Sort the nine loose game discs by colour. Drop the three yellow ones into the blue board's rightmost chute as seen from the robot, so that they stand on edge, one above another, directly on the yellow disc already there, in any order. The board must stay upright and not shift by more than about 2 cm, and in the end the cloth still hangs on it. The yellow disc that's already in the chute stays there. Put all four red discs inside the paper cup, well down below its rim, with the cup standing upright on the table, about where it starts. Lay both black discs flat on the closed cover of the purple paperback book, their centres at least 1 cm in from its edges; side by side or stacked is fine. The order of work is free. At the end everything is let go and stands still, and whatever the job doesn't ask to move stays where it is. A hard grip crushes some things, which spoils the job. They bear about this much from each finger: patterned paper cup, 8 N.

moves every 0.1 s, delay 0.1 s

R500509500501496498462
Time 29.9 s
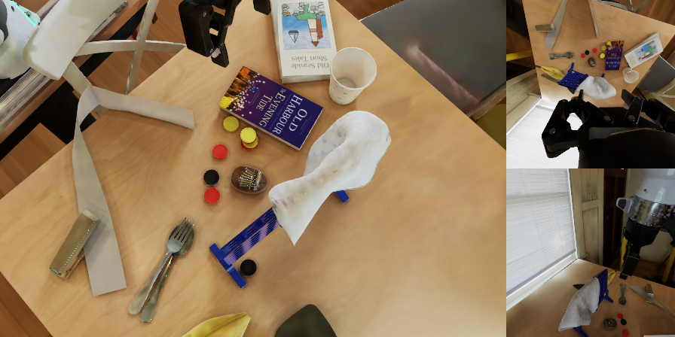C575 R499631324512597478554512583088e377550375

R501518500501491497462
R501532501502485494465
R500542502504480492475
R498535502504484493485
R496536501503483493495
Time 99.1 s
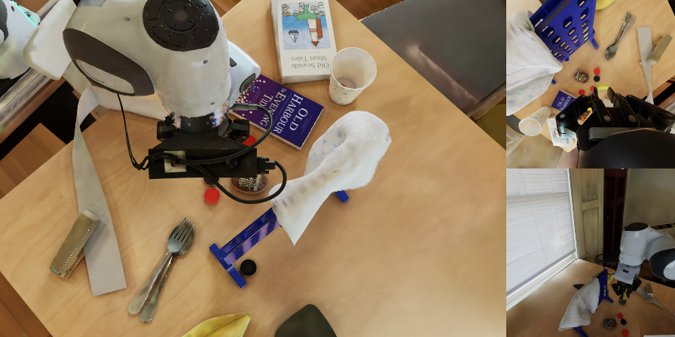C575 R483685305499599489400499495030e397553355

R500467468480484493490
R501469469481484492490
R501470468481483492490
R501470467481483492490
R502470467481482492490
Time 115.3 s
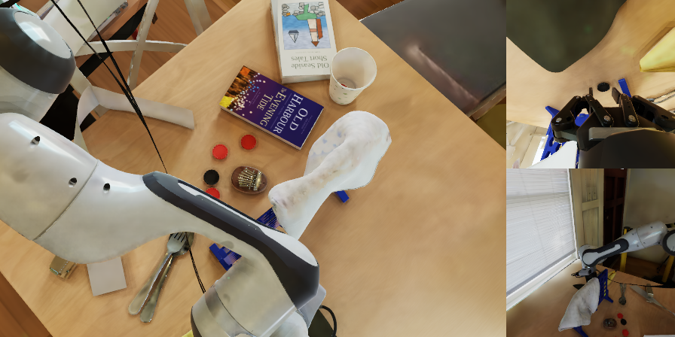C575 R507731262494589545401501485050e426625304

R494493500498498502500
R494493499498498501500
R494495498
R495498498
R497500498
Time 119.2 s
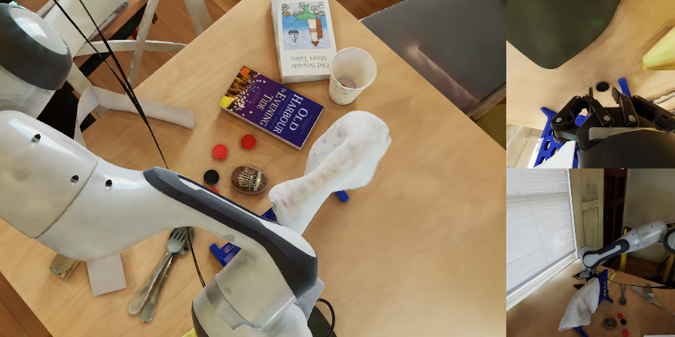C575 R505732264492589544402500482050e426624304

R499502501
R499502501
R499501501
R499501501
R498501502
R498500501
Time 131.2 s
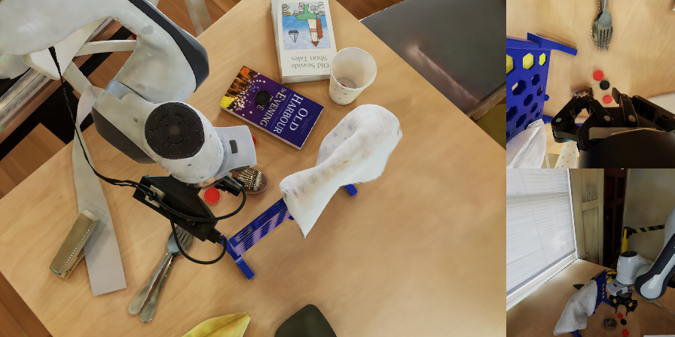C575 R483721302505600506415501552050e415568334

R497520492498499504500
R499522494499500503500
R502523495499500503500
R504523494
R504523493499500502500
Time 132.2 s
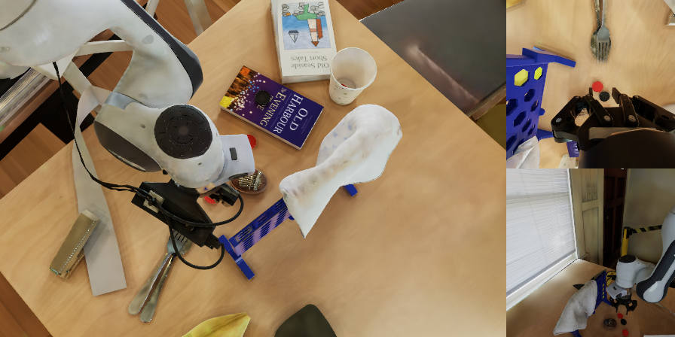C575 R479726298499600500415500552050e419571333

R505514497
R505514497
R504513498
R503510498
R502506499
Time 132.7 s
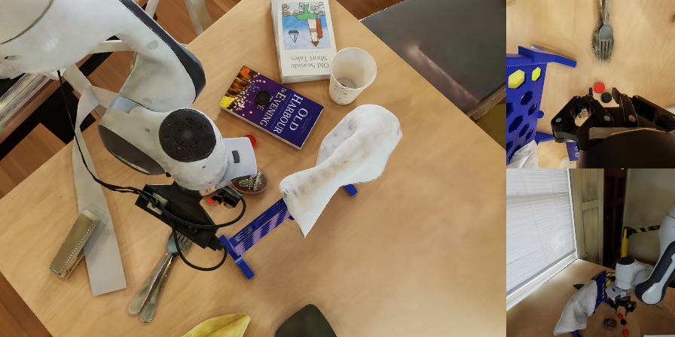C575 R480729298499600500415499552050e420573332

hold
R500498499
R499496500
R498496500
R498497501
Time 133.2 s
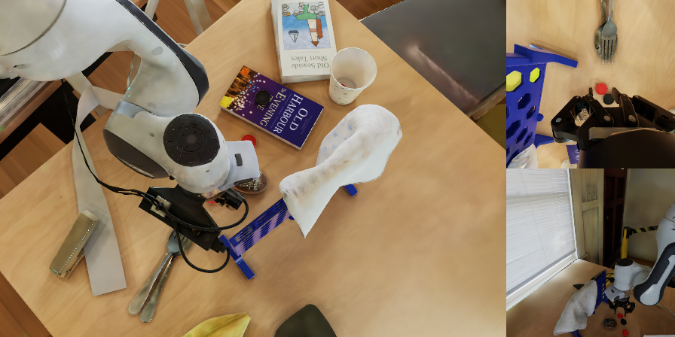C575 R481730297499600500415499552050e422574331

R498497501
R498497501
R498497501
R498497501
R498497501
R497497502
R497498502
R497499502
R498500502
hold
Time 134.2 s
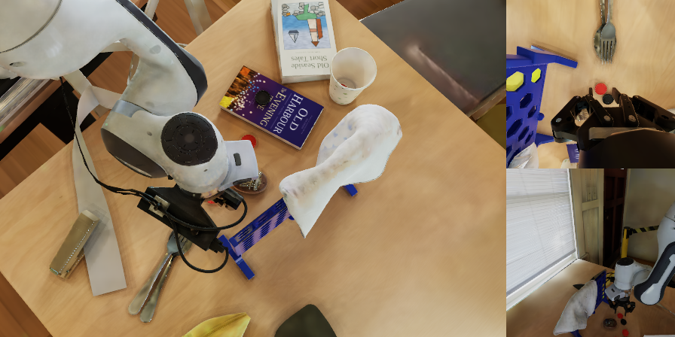C575 R481730297499600500415499552050e421574332

hold
hold
hold
hold
R498492498503502498510
R495484496506504495510
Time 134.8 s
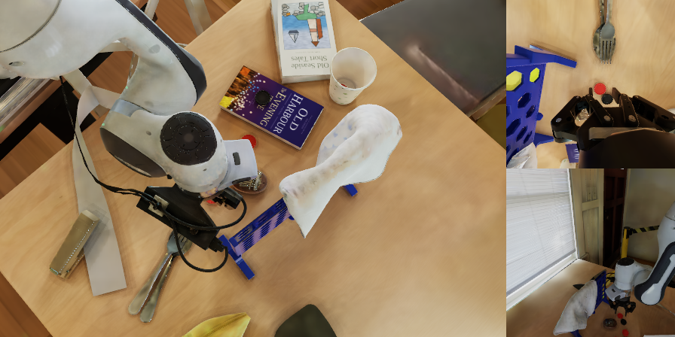C575 R481730298499600500414499552051e420573331

R489472490510508491508
R483463485514511488500
R477461477516512487500
R474463472517512486500
R477469468517512486500
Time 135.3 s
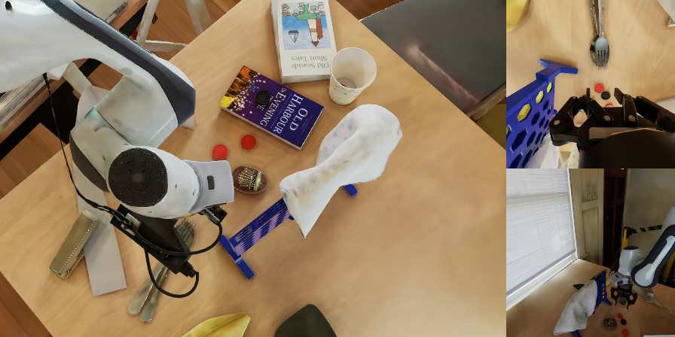C575 R476720292513598513420502560060e407569326

R482474467517513485500
R492483478513509489500
R508489475513509489500
R521493471513509489500
R527496474512507490500
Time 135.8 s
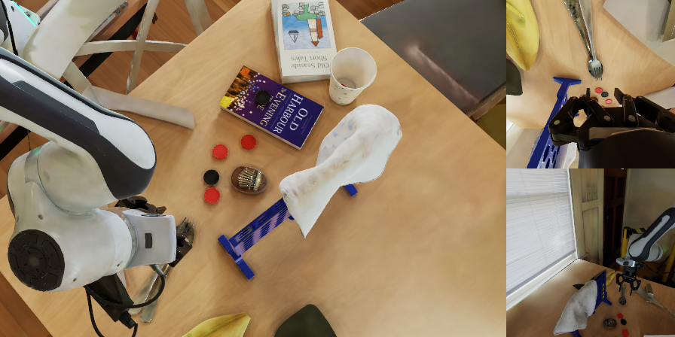C575 R467711280528593525429502571060e393567321

R534503470511507490500
R537508471511506491500
R539511472510506491500
R534511479509505493500
R530511481508505494500
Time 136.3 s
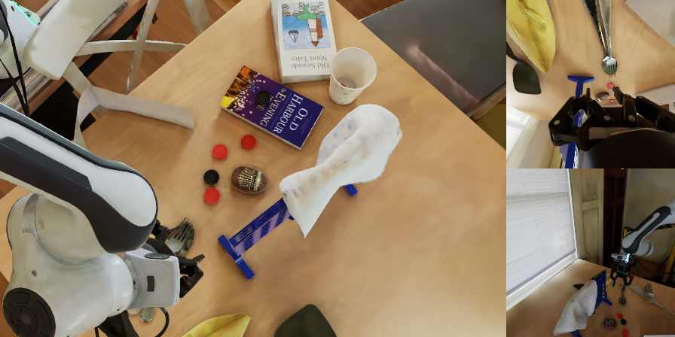C575 R476710269538587531434502575060e391573313

R527511484507504495500
R526509486506504496500
R524509488506504497500
R522509490506504497500
R521509492506504498500
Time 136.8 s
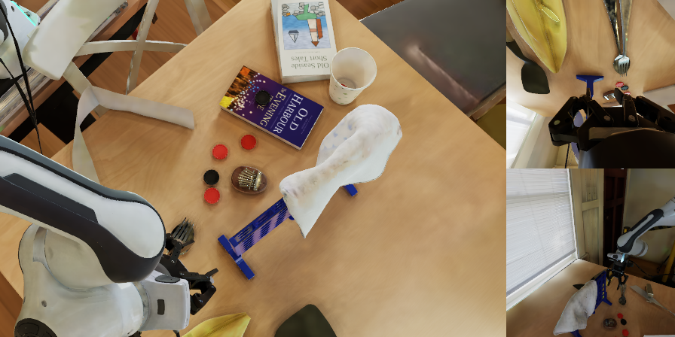C575 R481711265542585533435502576060e392579308

R520509492505504498500
R519509492505504499500
R518509493505504499500
R516509495505504499500
R513509496505503500500
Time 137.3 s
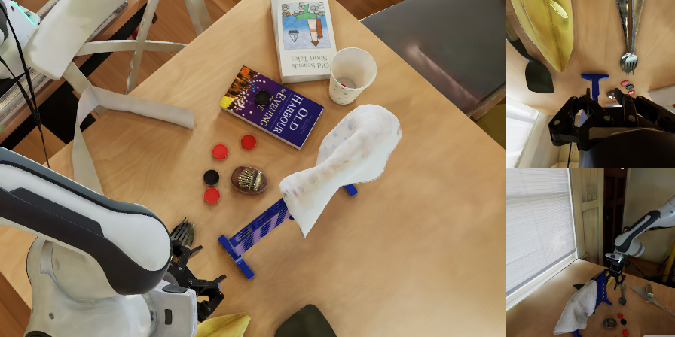C575 R484711263543583534435503576060e393581306

R511509498504503500500
R509508498504503500500
R509508499504503500500
R508508499504503500500
R508507499503503500500
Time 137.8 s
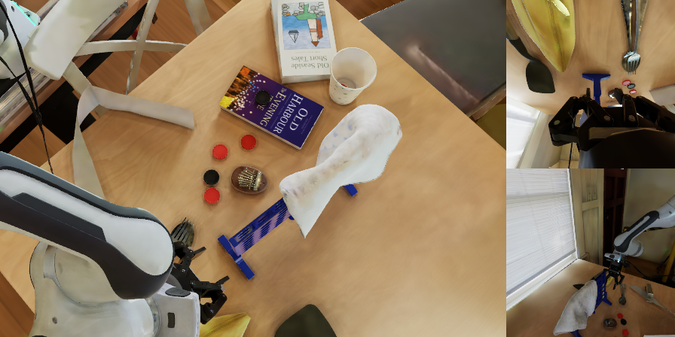C575 R485712263544583535436502577060e393582305

R505506498502502500500
R503503499
hold
hold
R498498500
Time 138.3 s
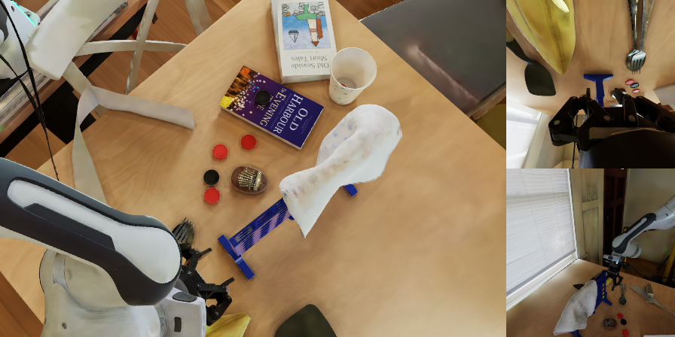C575 R487714262545582536438500578060e395585304

R498498500
R498498501
R498498501
R498498501
R498498501
R498498501
R498498501
R498499501
R498499501
R498499501
R498499501
R498500501
R498500502
R498501502
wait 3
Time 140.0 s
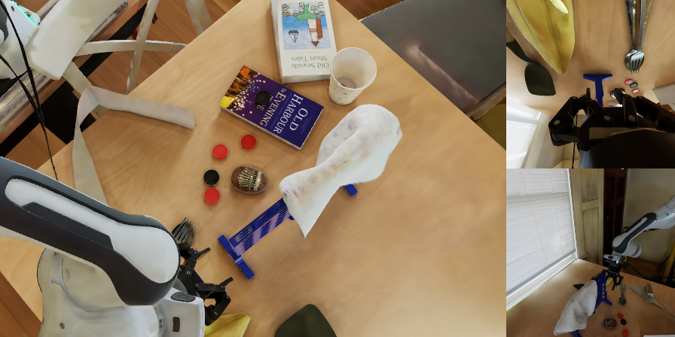C575 R487714262544582536438499578060e395584304

hold
hold
R506504503500500500490
R511508507500500500490
R516511510500500500493
R520514512
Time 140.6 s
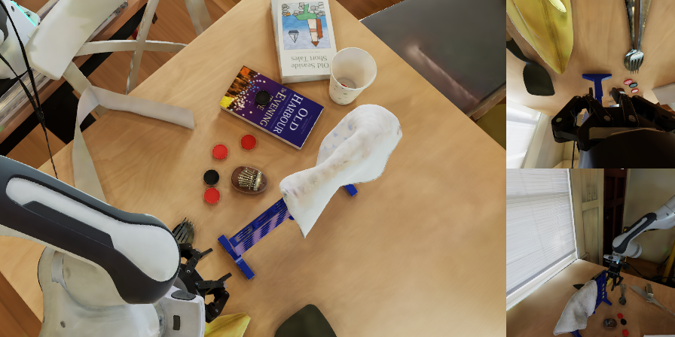C575 R487714264544582537437499578050e395584304

R520514509
R518514506
R516514504
R515513502
R513511500
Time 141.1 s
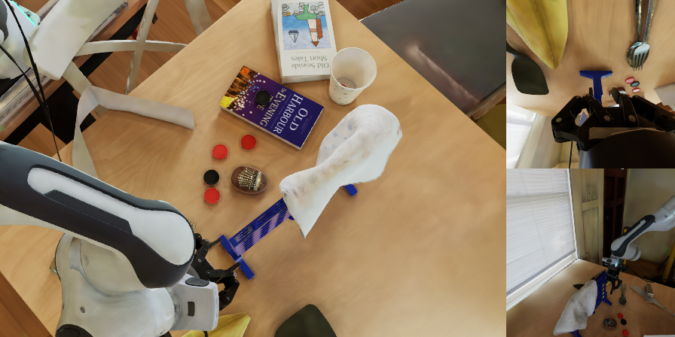C575 R490716268543582537436499577050e397585304

R512509499
R510508498
R510507497
R509506498500502499460
R508505498500501499460
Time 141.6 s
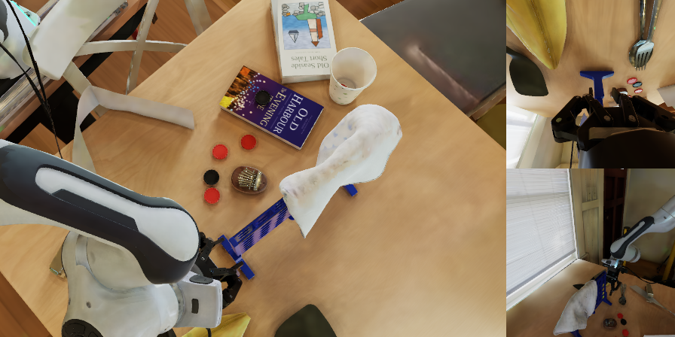C575 R492718268544582536437499578047e398586304

R506502497500500499460
R504500497500500499463
R501499498500500500473
R500499499500500500477
R500499499500500500477
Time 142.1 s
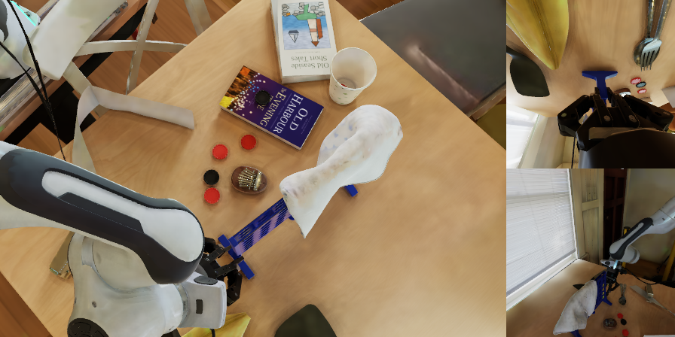C575 R494719268545582536438500578023e399587303

R500499499500500500477
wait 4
R497499497
R494499495
R494499495
R492499494
R490499494
R490499494
R489499494500498501490
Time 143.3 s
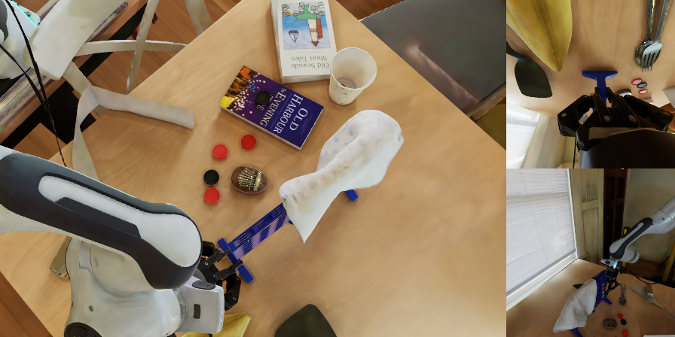C575 R493719265545582535439500579023e398588303

R488499494501497501490
R488499495501497501490
R489500497500496500490
R491500499500496500490
R492500501500496500490
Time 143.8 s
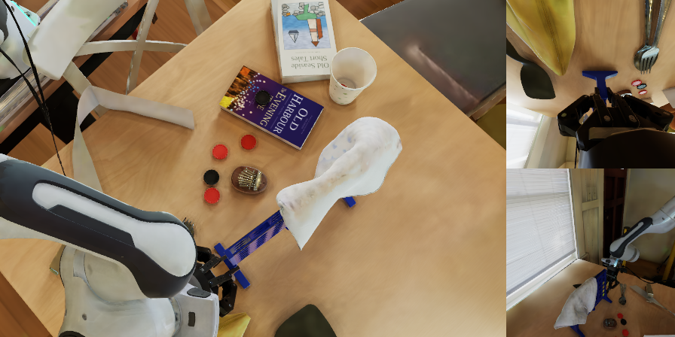C575 R492719263546582535439500580023e397588302

R492500502500496501490
R492500502500496501490
R493500502500496501490
R494500502
R496500502
R498499502
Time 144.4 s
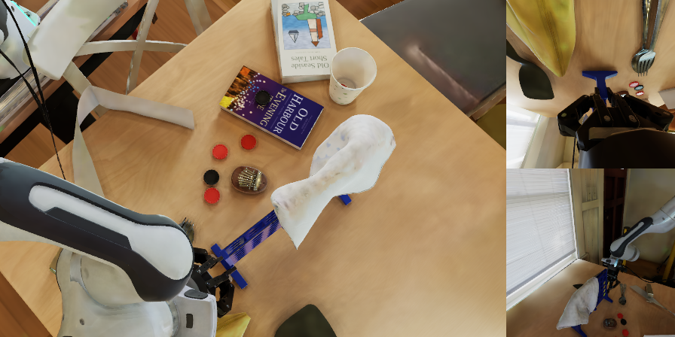C575 R490719263544582536437499578023e397588302

R499499502
R499499502
R499499502
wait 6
R499499501500500500537
R499499501500501500537
R499500500500501500537
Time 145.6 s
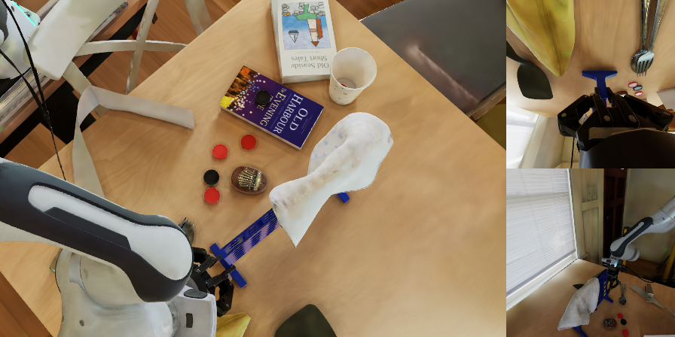C575 R490719264544582537436499577028e397588302

R500500499499501500528
R500501499500501500519
R500502499500501500509
R500502498
R501502498
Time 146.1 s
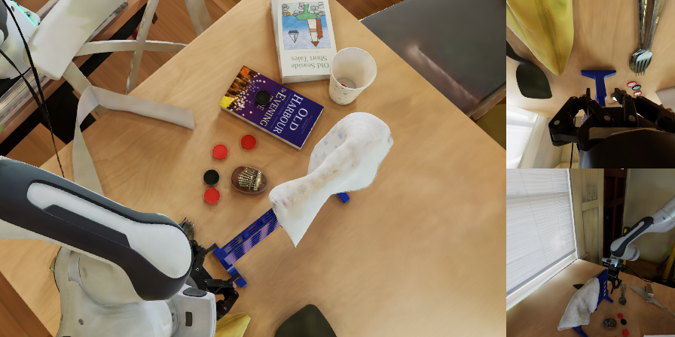C575 R489718264543582537436499577061e397588302

R501501498
R502501499
R502501499
R502501499
R502501499
R493495493
R484488486
R473481480
R465474477
R458473490498497501500
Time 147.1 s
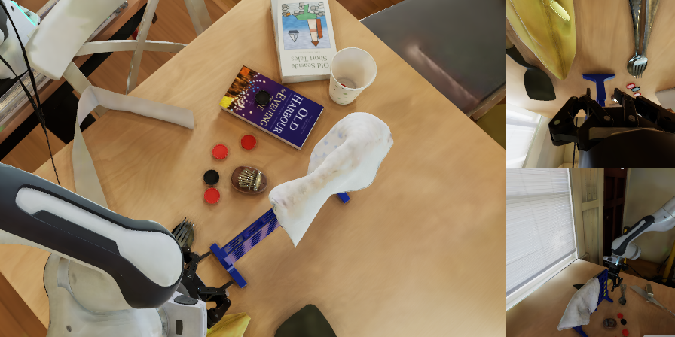C575 R485717260544583536438499578060e395586303

R454475503497495503500
R463482513497494503500
R464488527496493505500
R465492536494492506500
R465495538493492506500
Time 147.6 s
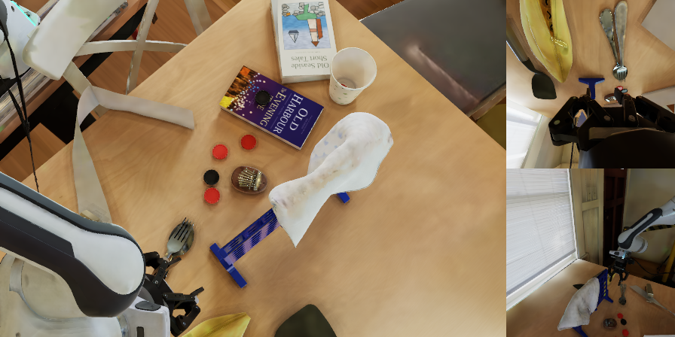C575 R473711259541585534436500577060e390578308

R462495539492492507500
R460495540491492507500
R462494537491492507500
R464494540490492508490
R467495543490491508490
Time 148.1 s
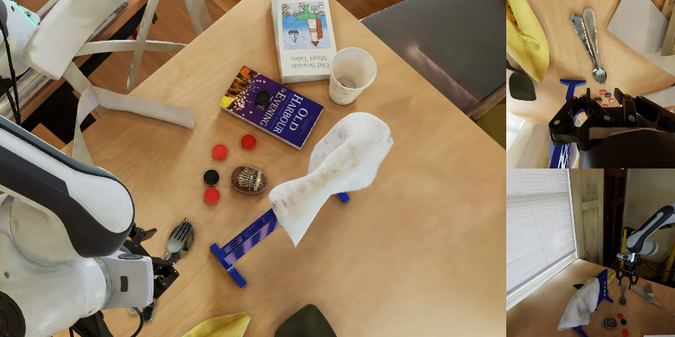C575 R461711273532590529431501572057e390568319

R471495541490491508493
R479498545490491508500
R487499547489490508500
R492500544489491508500
R504502543490492508500
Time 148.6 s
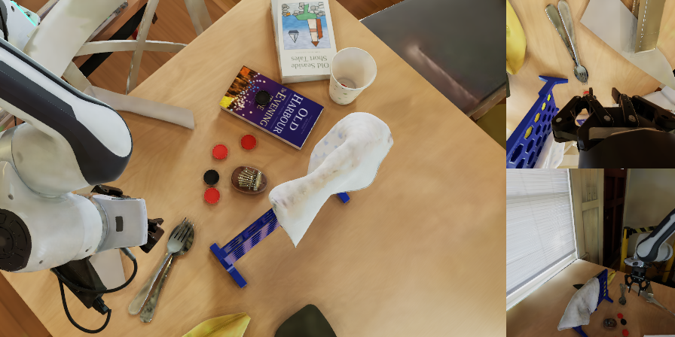C575 R455711287523595523425502567050e391561329

R513504540491494508500
R519504535492495507500
R525506532493495506500
R529508528493495505500
R528508523494496505500
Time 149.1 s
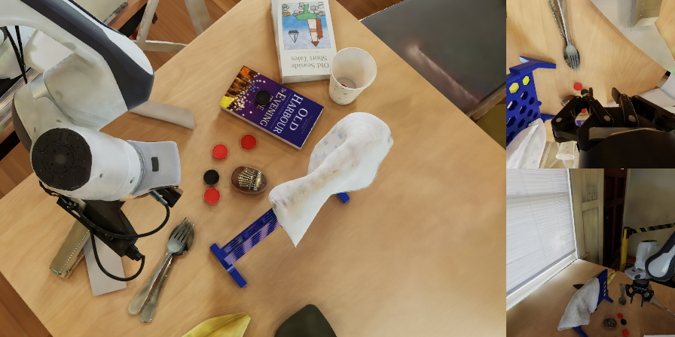C575 R461713302513598515420501560050e397559336

R532511524494497504500
R535514525495497504500
R535515523496497504500
R538517523496497504500
R538518520496497504500
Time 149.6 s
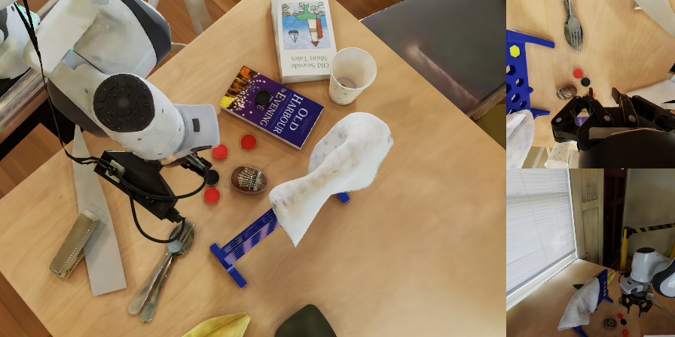C575 R471716312507599508418501557050e405561339

R536519518496497503500
R529517512497497502500
R521521507497498502500
R515523501497498502500
R512524499497498502500
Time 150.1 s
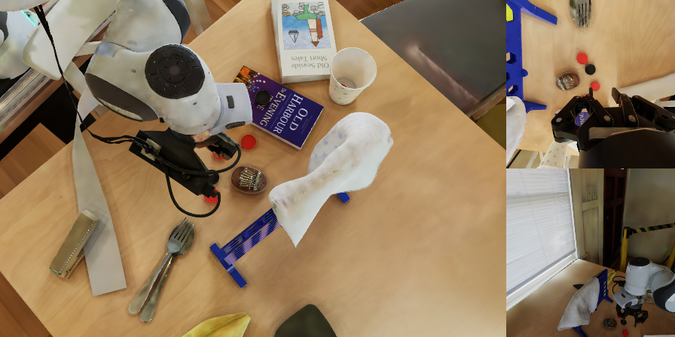C575 R481720319503600504416500554050e414564340

R511523500498498502500
R511521500498498502500
R511518500
R510517500
R510516500498499501500
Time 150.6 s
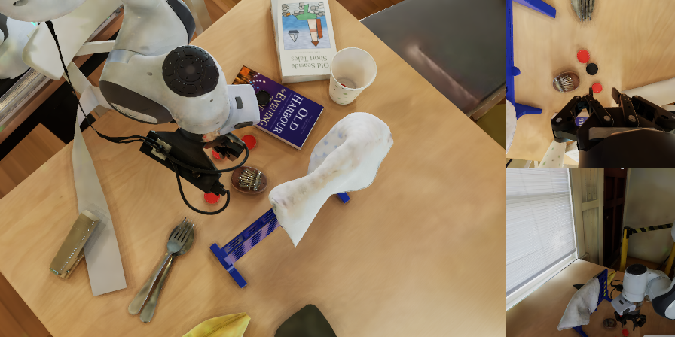C575 R482725320500600502415499553050e419568340

R509516500
R508514500
R508511500
R507509499
R506507498
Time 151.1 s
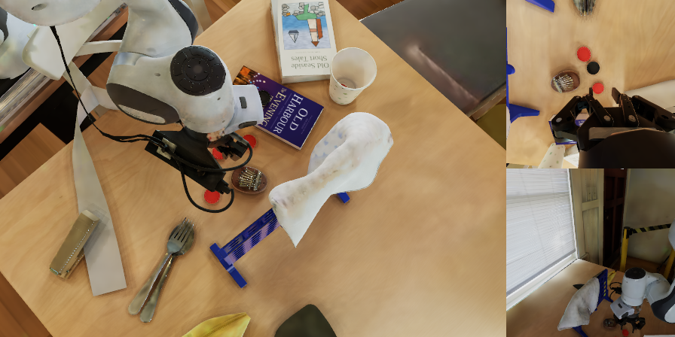C575 R483728321500600501415499553050e421569340

R505507498
R505507498
R505506499
R504505499
R502503500
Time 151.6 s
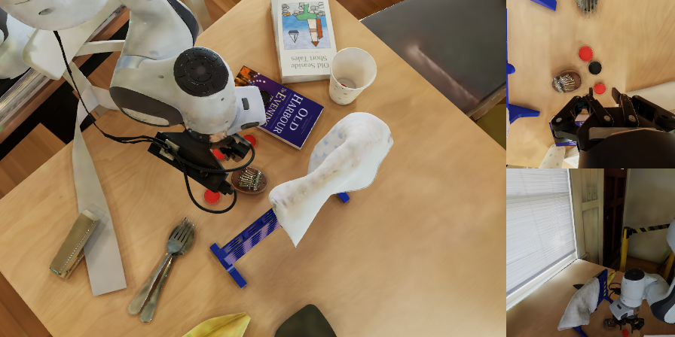C575 R484729320500600500415499552050e422571339

hold
hold
hold
hold
hold
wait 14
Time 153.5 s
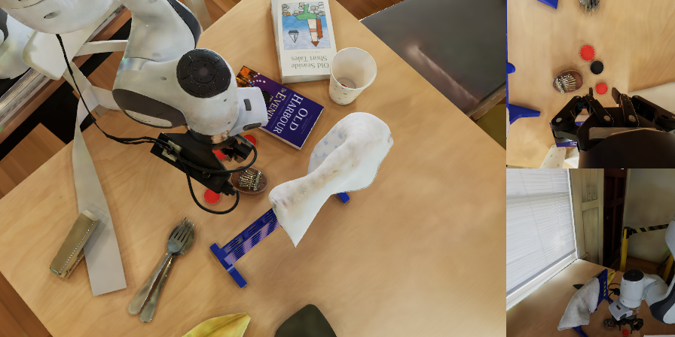C575 R485730320500600500415500552050e423571338

hold
hold
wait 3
R501503500
R501506500
R502507500
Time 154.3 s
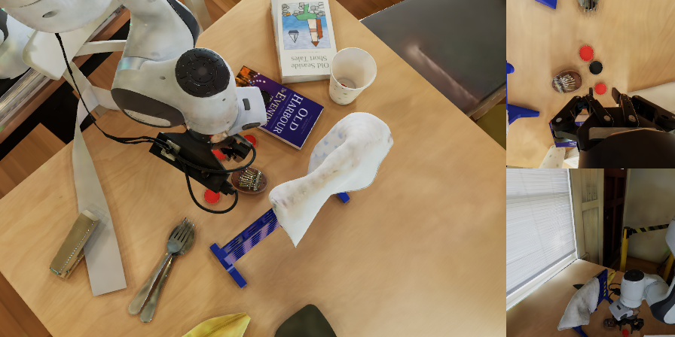C575 R484730320500600500415500552050e423571339

R502509501
R502511501
R502512501
R502512500
R503512500
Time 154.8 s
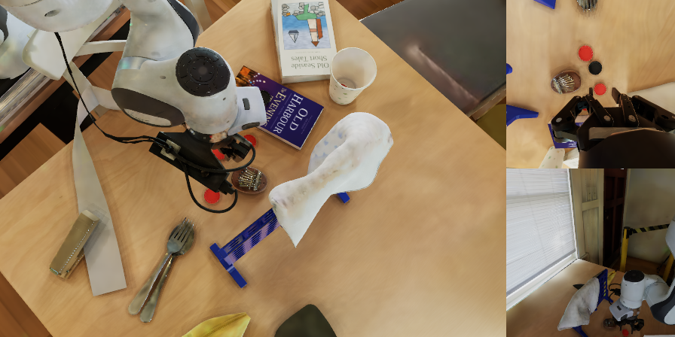C575 R484730320499600500415499552050e423571339

R503512500
R503511500
R503511500
R503510500
R504509500
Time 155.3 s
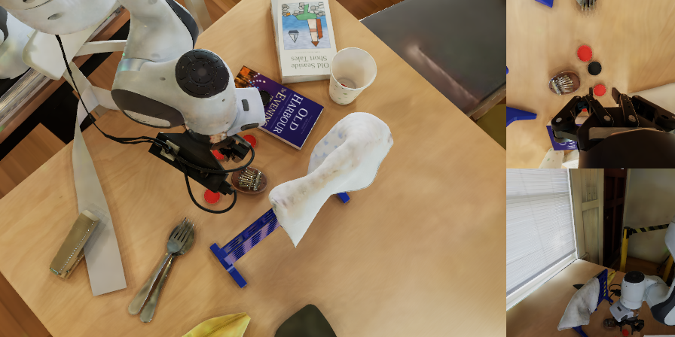C575 R484731320499600500415499552050e424572339

R504509500
R504509500
R504508500
R504506499
R504504498
